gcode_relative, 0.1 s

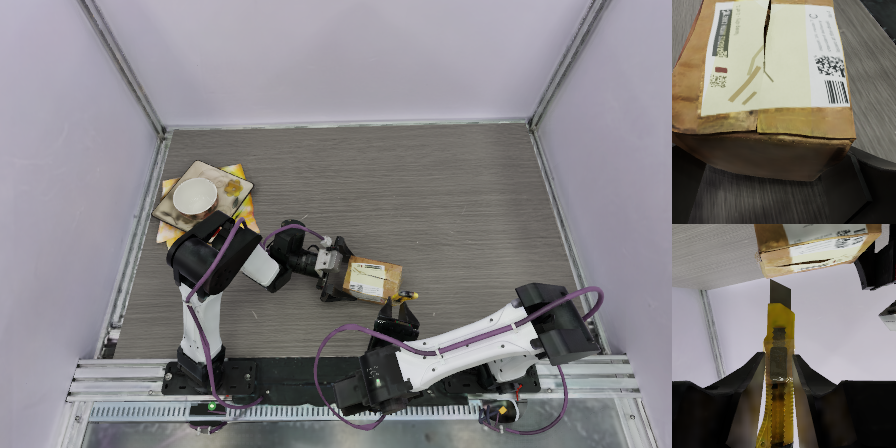R 98 -92 182, 76 -5 -65, 21 96 17, 24. L 218 -20 36, -21 -96 -18, -97 23 -10, 81. Camera -171 -2 956, 51 3 -86, 0 -100 -3

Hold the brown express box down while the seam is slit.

T1 G91 G1 X9.4 Y5.4 Z1.0 A-0.3 B0.2 C0.0 S0.0
T2 G91 G1 X0.5 Y-0.5 Z0.4 A-0.1 B-0.1 C0.0 S71.3
